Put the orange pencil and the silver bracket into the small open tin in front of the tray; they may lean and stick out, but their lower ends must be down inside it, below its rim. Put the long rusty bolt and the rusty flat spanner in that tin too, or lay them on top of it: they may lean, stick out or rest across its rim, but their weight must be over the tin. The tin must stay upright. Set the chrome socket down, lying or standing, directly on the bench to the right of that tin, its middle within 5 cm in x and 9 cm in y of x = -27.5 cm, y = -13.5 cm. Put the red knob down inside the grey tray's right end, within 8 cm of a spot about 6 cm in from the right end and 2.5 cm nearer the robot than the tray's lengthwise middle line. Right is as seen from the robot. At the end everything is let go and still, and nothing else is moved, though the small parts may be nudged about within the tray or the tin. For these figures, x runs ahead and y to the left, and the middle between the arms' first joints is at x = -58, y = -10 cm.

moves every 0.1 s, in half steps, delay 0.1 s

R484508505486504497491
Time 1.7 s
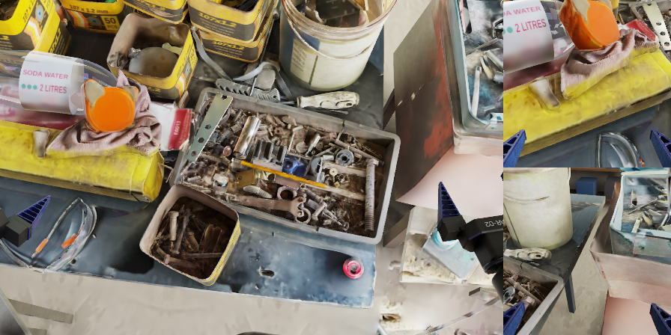C569 R587696317483528594599503517104e596704196 L409695315541558571586501449103e378660201

R469516510471510492492
R455510512469508489488
R453510512469506489491
R455510512469508489487
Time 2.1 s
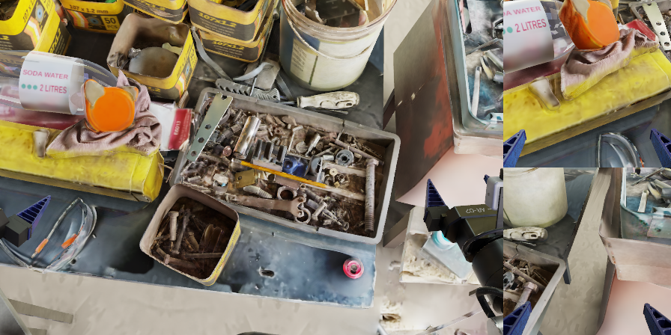C569 R583700318491545589600502509093e601702206 L409695315541558571586501449103e378660201

R457510513469508489491
R457514513467508489487
R461514513467510489491e503428615
R461514513467508489488e496422606
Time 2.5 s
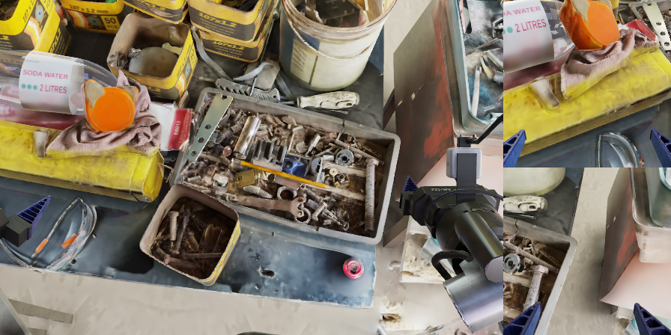C569 R573704320502569573600496501076e603691234 L409695315541558571586501449103e378660201

R465514513467508487491
R461516513467510489487
R467514511467510489491e478392580
R469514512467512487488e462402573
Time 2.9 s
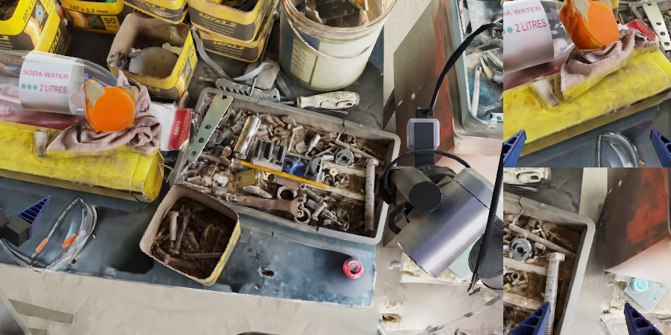C569 R564707322511584553599490496060e600674254 L409695315541558571586501449103e378660201

R469514514467512487491
R465516511467510489487
R469514512469512489491
R483508509481508492495e453456530
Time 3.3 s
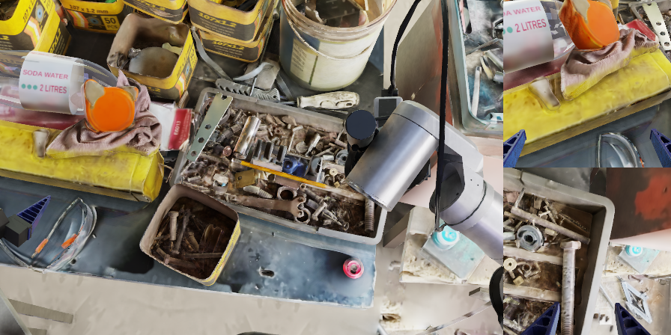C569 R556711324521593529598481493045e589659268 L409695315541558571586501449103e378660201

R487506507484506495491
R487506507482508495492
R480508504482508495495
R488506503486506495500e455472516
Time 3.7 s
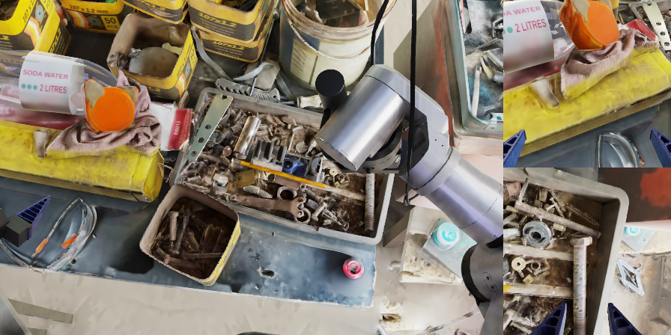C569 R553712325525595517597476491036e579654273 L409695315541558571586501449103e378660201

R496502502492504497500e479472506
R498500504492504497492
R494504504488504497492
R490506503484506495495
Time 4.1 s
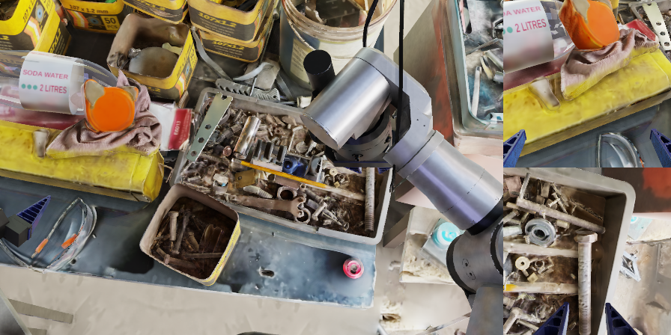C569 R550713325528596507596473491030e570649276 L409695315541558571586501449103e378660201

R492504503484506495500e435480511
R492502501488506497500e445478506
R504498504496506496500
hold
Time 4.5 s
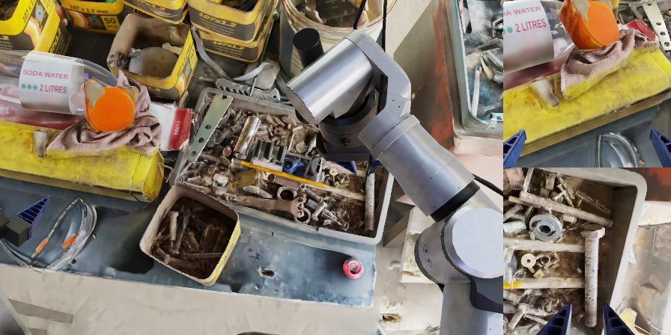C569 R549714325531595497595469490028e559647278 L409695315541558571586501449103e378660201

hold
hold
hold
R510522497
R521544494500502500500
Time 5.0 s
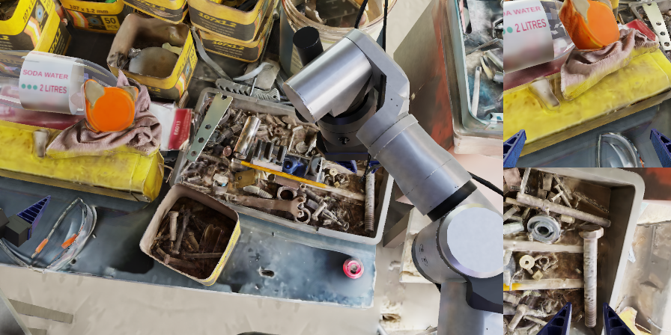C569 R549715325531595497594469489028e559647278 L409695315541558571586501449103e378660201

R525552492
R519544493500502500500
R514534495e514498497
R512528497e510492499
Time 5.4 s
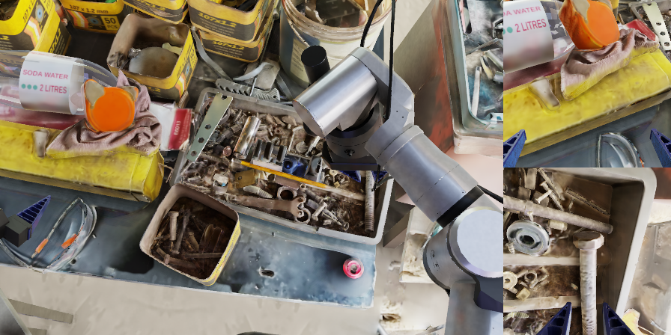C569 R552724324530595496595470488028e563651278 L409695315541558571586501449103e378660201

R514520501
R508518499
R508516499
R506508498
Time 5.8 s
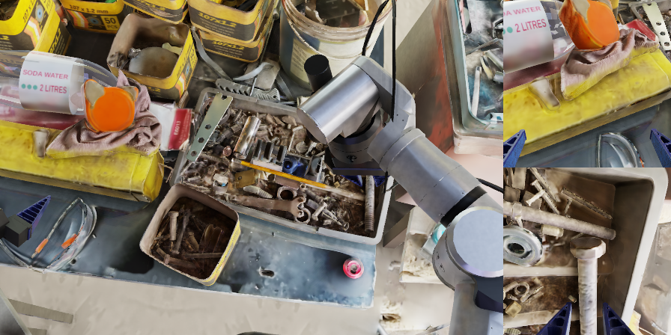C569 R554728324531595496594469488028e564651277 L409695315541558571586501449103e378660201

R506508498
R506512500e500488500
R506514498e500488500
R512508503
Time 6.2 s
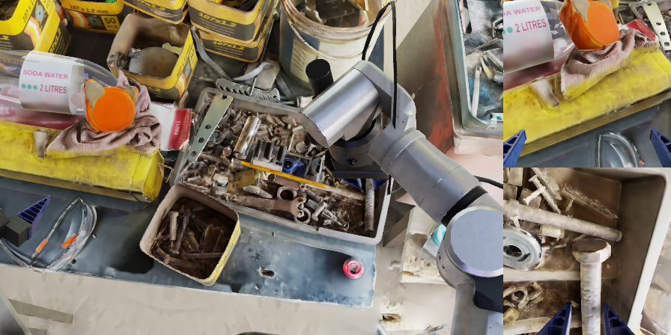C569 R554731323530595496595470488028e565651277 L409695315541558571586501449103e378660201

R506506500
R502504500500500500472
R502502500500502500472
R502502500500502500485
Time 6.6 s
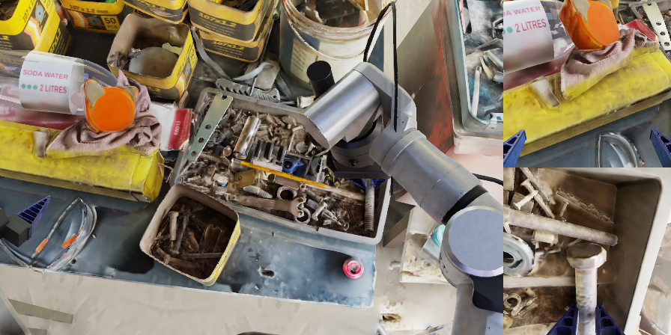C569 R555732324531595496594469488015e565650277 L409695315541558571586501449103e378660201

R502502500500500500485
R502502500500500500485
hold
R492474499
R482446501
R458418499500492506490
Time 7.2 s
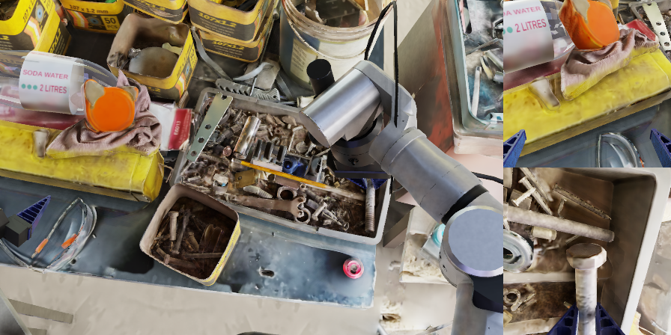C569 R555731323531595495594469488016e565650277 L409695315541558571586501449103e378660201

R442406493499484512490
R431406486499480514490
R427412482499480514490
R433424483499478516490e487444491
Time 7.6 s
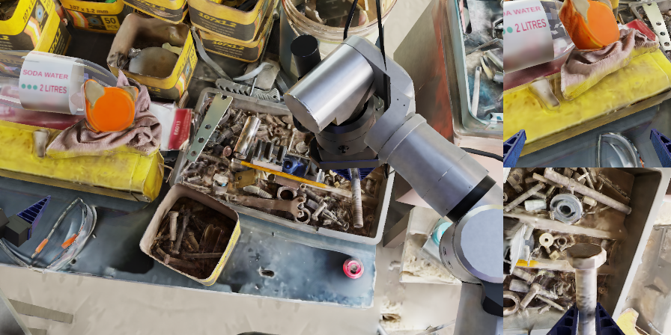C569 R542711321524597497597476498016e562640277 L409695315541558571586501449103e378660201

R443434485499478516490e489448489
R476462496502490506490
R494488500
hold
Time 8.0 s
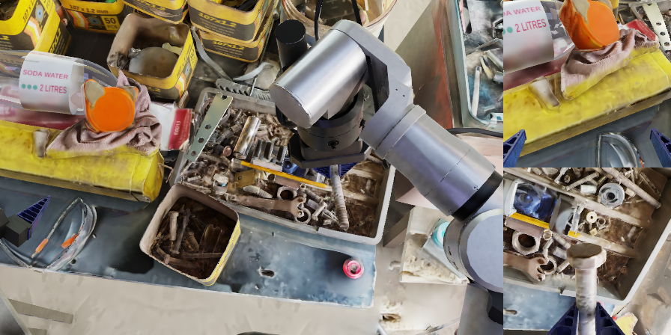C569 R533701319516599499598484509016e561632275 L409695315541558571586501449103e378660201

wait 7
R472494494498496506490
R447490488497492512490
R429490484499492512490
R429492484499492510490
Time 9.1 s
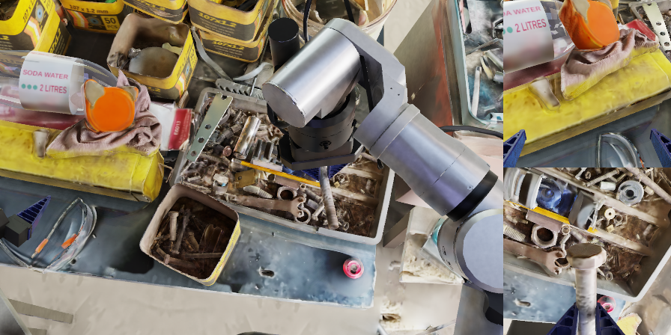C569 R527699317511599498599489512016e558632275 L409695315541558571586501449103e378660201

R427492484497492508490
R429494486497494508490
R429496484499494510490
R429498484499494510490
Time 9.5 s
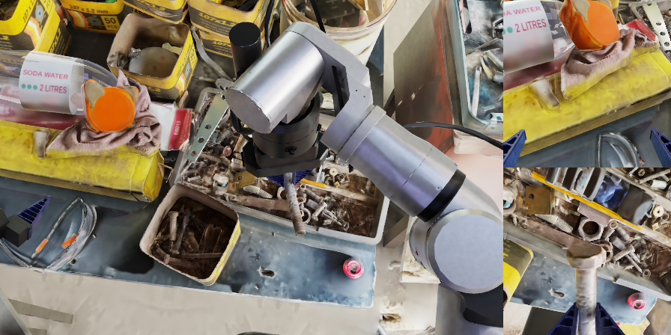C569 R514698314506600496598495517016e552632275 L409695315541558571586501449103e378660201

R429502484499494510490
R427508484499494510490
R429508484497494508490
R429512484497494510490
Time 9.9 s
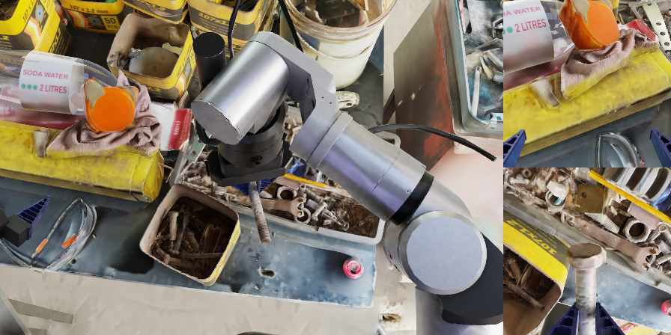C569 R498699310499600496598502522016e544633275 L409695315541558571586501449103e378660201

R429516484499494510490
R431518484499494510490
R433526485497494510490
R437532487497494510490
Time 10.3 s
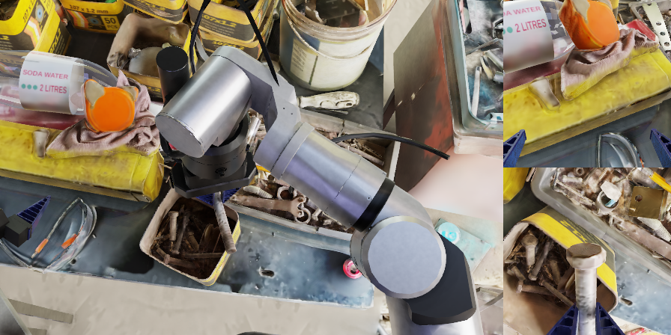C569 R483702307492600494596509526016e535636274 L409695315541558571586501449103e378660201

R447528488497496508490
R465534491498498506490
R476538494500498506490
R484536495
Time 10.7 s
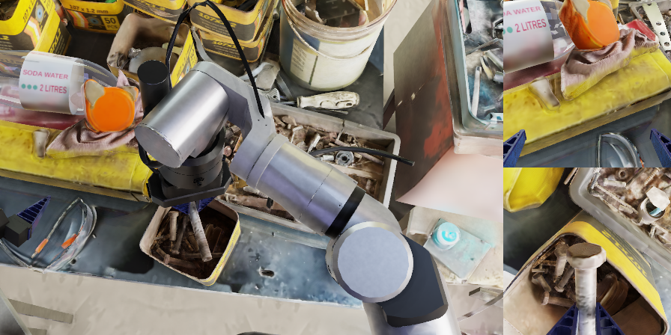C569 R474709305487599493595514529015e530640273 L409695315541558571586501449103e378660201

R490532495
R494530496
R498528496
R500528496
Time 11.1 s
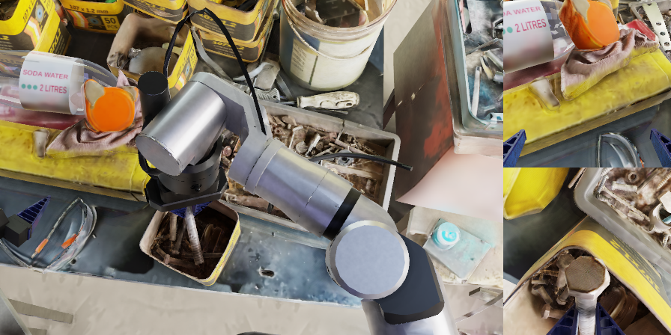C569 R472713305486599493594516529016e530643274 L409695315541558571586501449103e378660201

R502524496
R506522496
R500500500500500500490
R500500500
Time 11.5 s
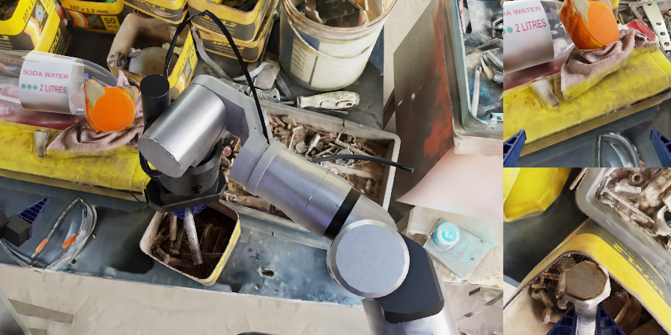C569 R472715305485599493594516529016e530643274 L409695315541558571586501449103e378660201

R500492502
R500494502
R498496500
hold
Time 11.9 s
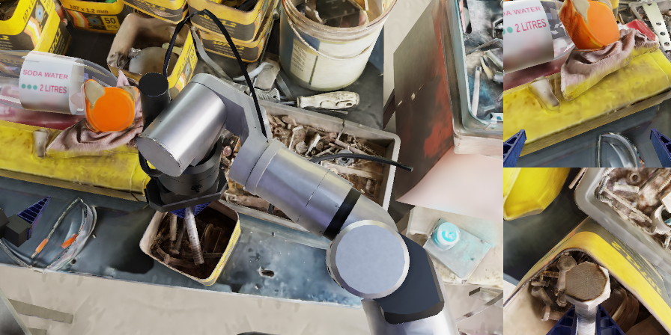C569 R472714305486599493594516529016e530643274 L409695315541558571586501449103e378660201

hold
R501480490500498500504
R505462482500496500500
R508466473500494502500
R513482463500494502500
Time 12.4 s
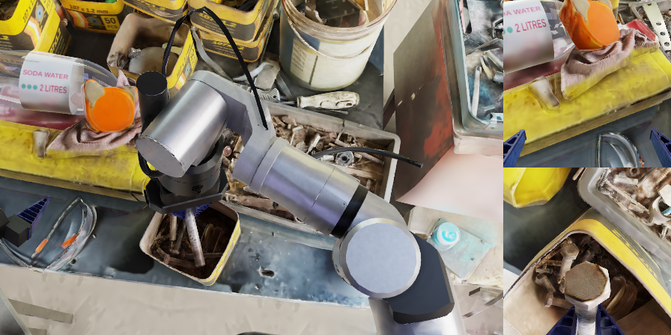C569 R473709303486599493594516530016e532640274 L409695315541558571586501449103e378660201

R504504476
R496520494
R492528503
R493528507
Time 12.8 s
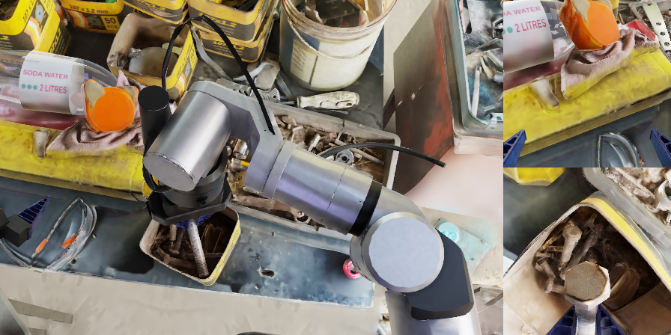C569 R474710300485599493593516533016e537640275 L409695315541558571586501449103e378660201

R496516506
R496514504
R494516504
R494518502
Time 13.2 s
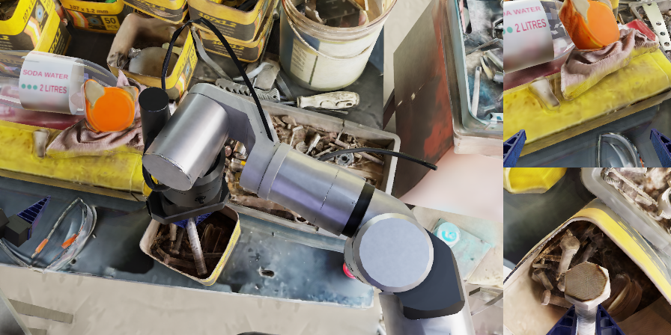C569 R473713301485599493593517533016e535642275 L409695315541558571586501449103e378660201

R498512504
R498512502
R496514502
R496514500
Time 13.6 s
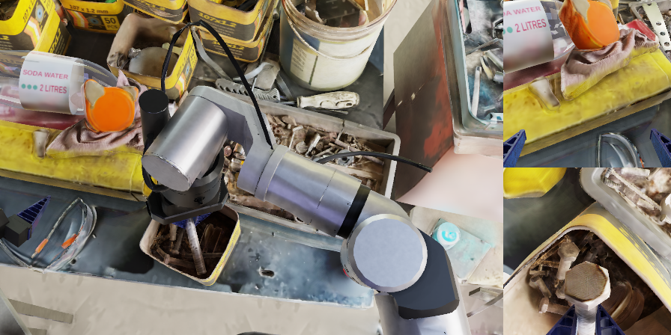C569 R472716301485599493593517533016e534643275 L409695315541558571586501449103e378660201

R496514502
R498510502
R500508502
R502504502
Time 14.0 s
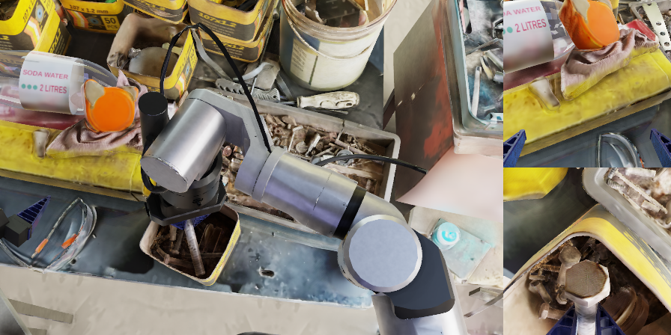C569 R472717301485599492593517533016e534644275 L409695315541558571586501449103e378660201

R502504500
R500504500
R500504502
hold
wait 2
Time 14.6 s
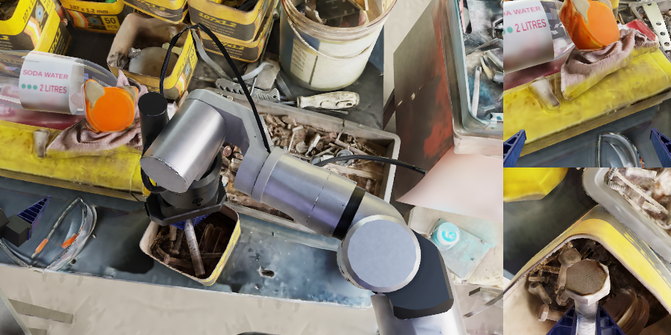C569 R471718301485599493593517533016e533644275 L409695315541558571586501449103e378660201

hold
R500506502500500498508
R498510504
R498506502
R498506500
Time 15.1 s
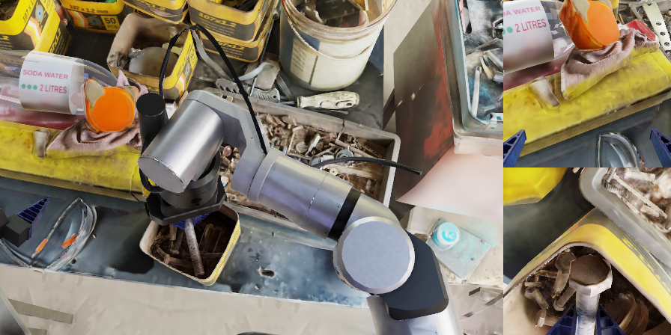C569 R471719302486599493593516533016e532645275 L409695315541558571586501449103e378660201

R496508502
R496506502500500502514
R496502500500500502511
R498498498500500502506
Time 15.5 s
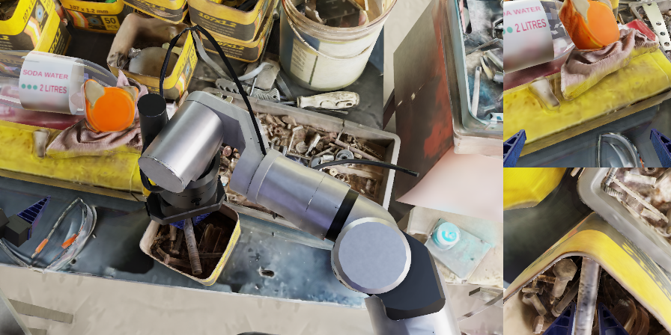C569 R471720302486599493593516533024e532646275 L409695315541558571586501449103e378660201

R496498498
hold
R496498498
R496498498
R496500498
R498500498
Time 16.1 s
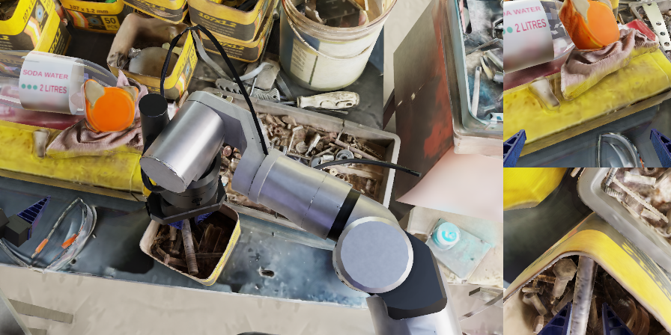C569 R471720302485599493593516533027e532646275 L409695315541558571586501449103e378660201

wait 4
R506472502
R510446503
R538434499504504498500
R563436489506506496500
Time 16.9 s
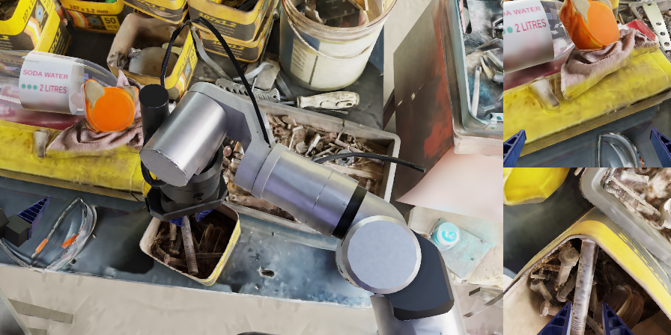C569 R472715302485599493593517532027e533643275 L409695315541558571586501449103e378660201

R572462482506504496505
R566490475504502496505
R568502475504504496500
R570504477504504496500
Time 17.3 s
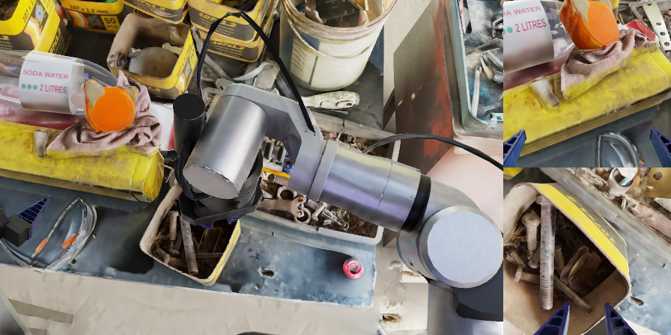C569 R487706299487599498595513527031e552636276 L409695315541558571586501449103e378660201

R570506477504504496500e573508496
R570506479504504496500e571512492
R566506475504504498506
R568508477504504496506
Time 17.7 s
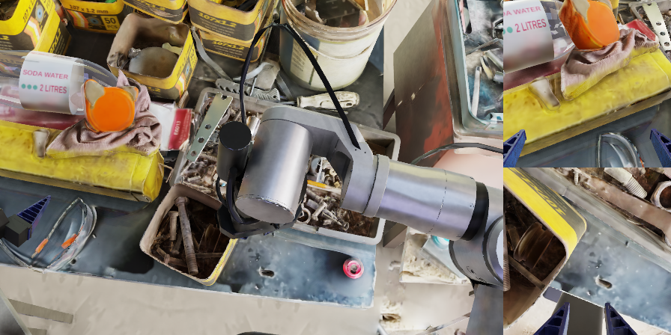C569 R502707295489599502597511523032e568636275 L409695315541558571586501449103e378660201

R568510477504504496500
R568514479504506496500
R568516481504504496500
R568516479504504498500
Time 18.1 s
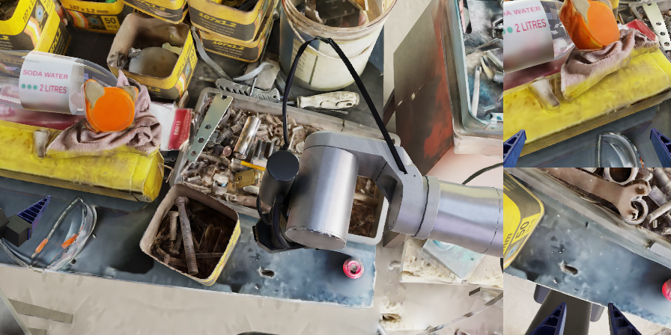C569 R516709291491599506598508520036e581635270 L409695315541558571586501449103e378660201

R568518479504506498506e563514469
R568520479504506496506e557516466
R556516482504504496500
R549514486504506496500
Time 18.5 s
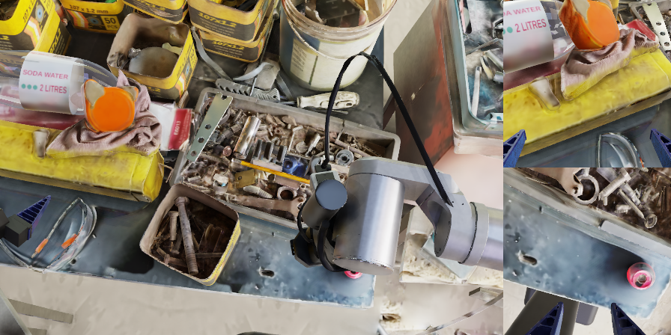C569 R530713287493599509599506516041e594637263 L409695315541558571586501449103e378660201

R543512487504506498500
R537512489504504498500
R531510490504504496507
R525508492502504496507
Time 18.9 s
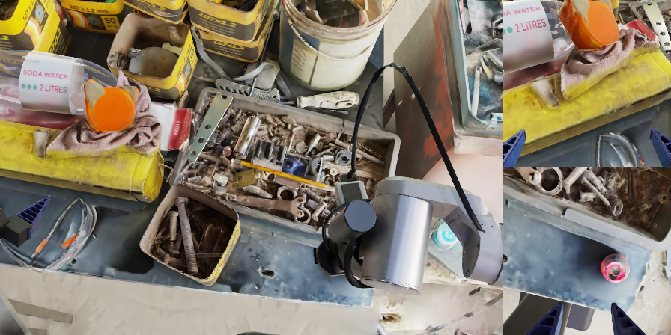C569 R538715285495599513599504512043e600637258 L409695315541558571586501449103e378660201

R521506494502504498500
R518506495502504498500
R510504497
R508504499502502498500
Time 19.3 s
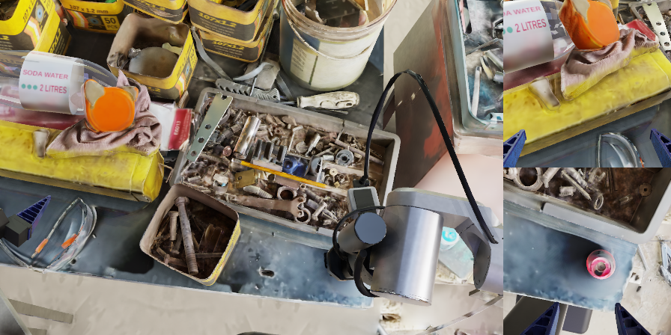C569 R542716284497599515600502509047e603636255 L409695315541558571586501449103e378660201

R512504499504504498500
R514504495
R512504495502504498500
R510504497
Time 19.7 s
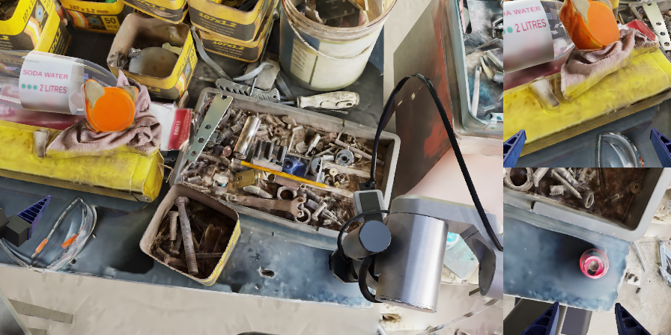C569 R544716283498599517600501507047e604636253 L409695315541558571586501449103e378660201

R506502498
hold
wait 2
R502526506
R501550510
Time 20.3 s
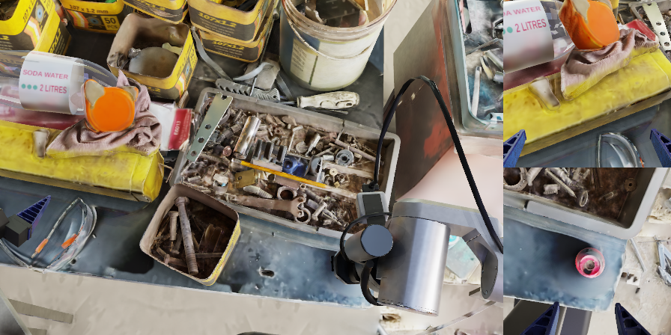C569 R545717283498598518600501506047e605637253 L409695315541558571586501449103e378660201

R502556506
R502548506500500498500
R500536504
R498530502
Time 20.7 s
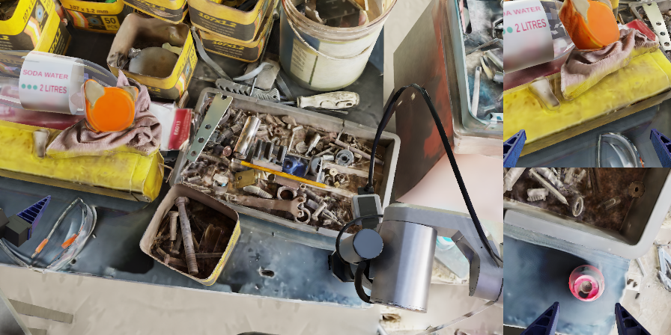C569 R545727285499598518600500506047e604642255 L409695315541558571586501449103e378660201

R500524504
R500520504
R500516504
R500510502
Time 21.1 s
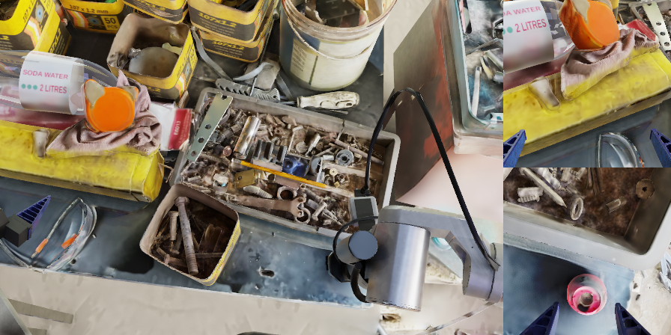C569 R545732286499598518600500506047e603644256 L409695315541558571586501449103e378660201

R500510502
R498512502
R498514502
R500514502
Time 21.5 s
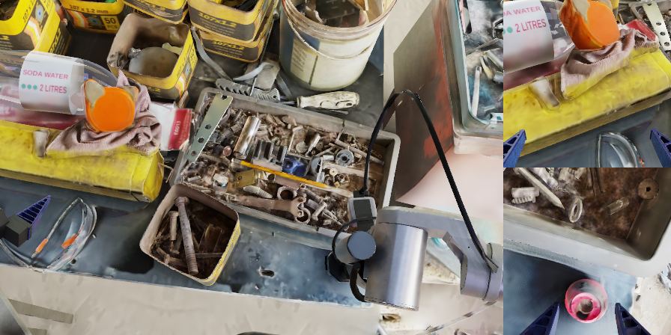C569 R545734286499598518600500506047e603646256 L409695315541558571586501449103e378660201

R500510502e502516500
R498504500500500500495e502512500
R498500502500500500495
R500500502500500500494
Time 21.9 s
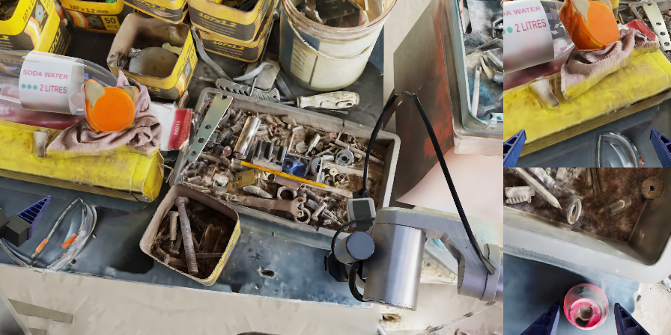C569 R545736286499598518600500506045e603648257 L409695315541558571586501449103e378660201

R498500502500500500494
R498500500500500500494
R500500500500500500494
R500500500500500500494
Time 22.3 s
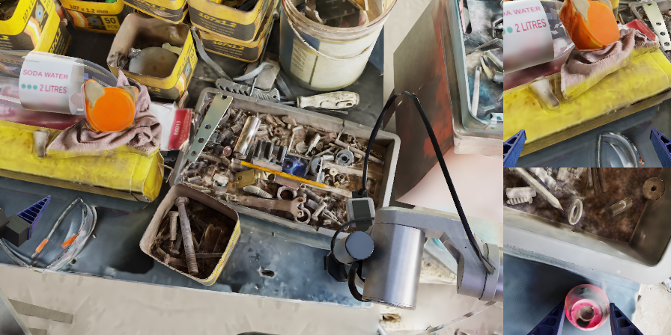C569 R545736287499598518600500506037e603648257 L409695315541558571586501449103e378660201

R500500500500500500494
R500500500500500500494
R500500500500500500495
R500500500500500500507
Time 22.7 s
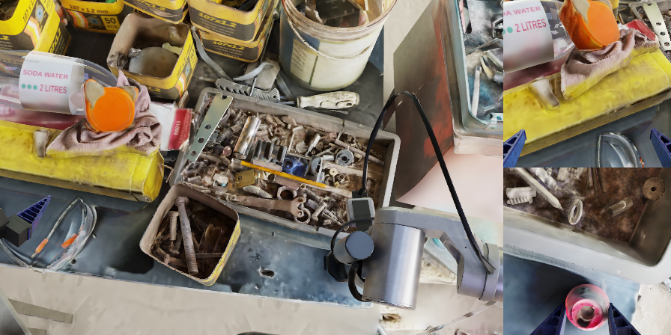C569 R545736287499598518600500506035e603648257 L409695315541558571586501449103e378660201

hold
hold
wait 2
R500476502
R500452502
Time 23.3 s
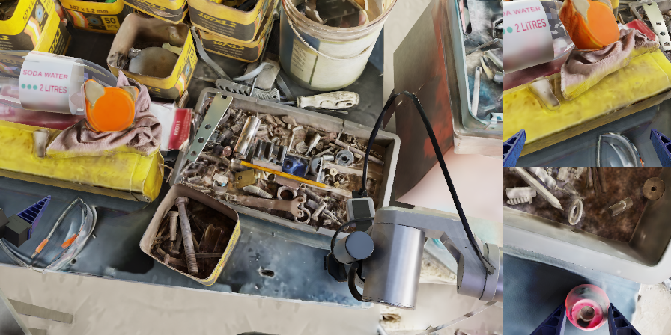C569 R545735286499598517600500506035e603647257 L409695315541558571586501449103e378660201

R502428522502510500500
R503418534502518500500
R504426548504524500500
R506442549502524500500
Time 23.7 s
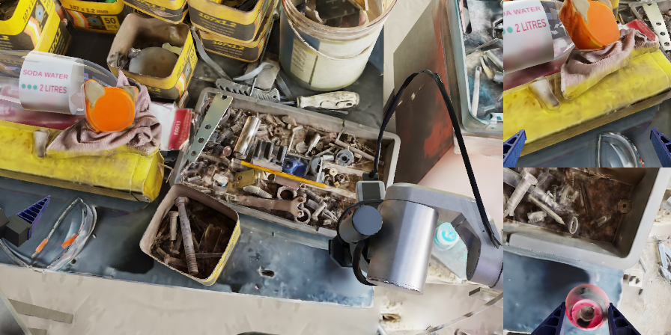C569 R546721290501598517600500497035e602641256 L409695315541558571586501449103e378660201

R502470528500514500500
R499492510e500508504
Re502510500
hold
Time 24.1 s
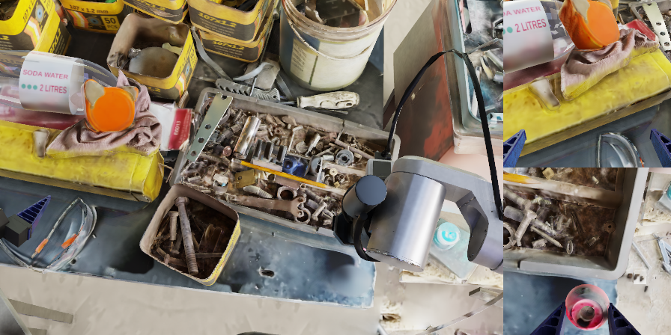C569 R546716295503598518599499488035e601639258 L409695315541558571586501449103e378660201

hold
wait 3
R502504524500514500500
R504508548500528500500
R509512563500528500500
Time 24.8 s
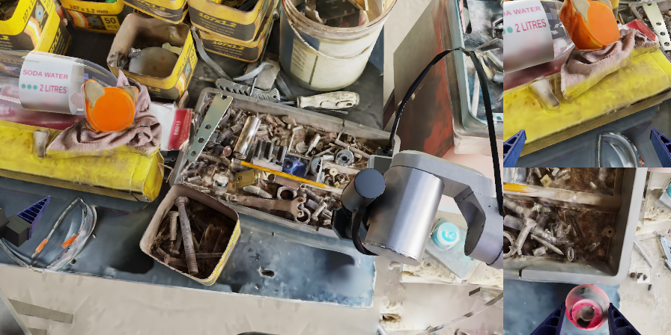C569 R546716298503598517598500481035e599640259 L409695315541558571586501449103e378660201

R511512569500524500500
R511512563500522500500
R511516561500524500500
R511520563500526500500
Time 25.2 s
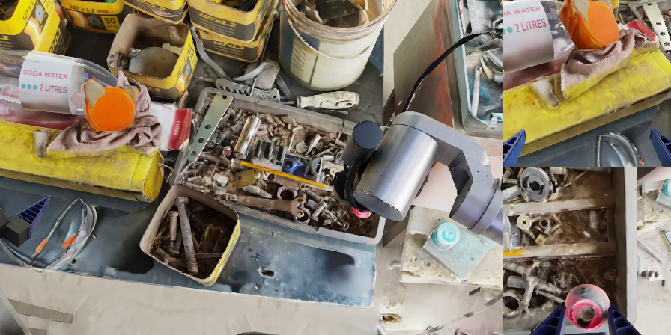C569 R548719312506598516593500464035e594643264 L409695315541558571586501449103e378660201

R506516547502520500500
R505522535500514500500e483526515
R506528529500510500500e483528513
R504526520500508500500
